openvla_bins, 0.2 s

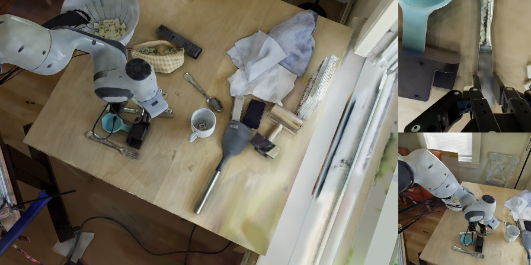R -172 -73 1464, -1 30 96, 12 -95 29, 22. Camera 1395, 1 -29 -96

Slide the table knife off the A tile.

118 121 126 128 128 128 0
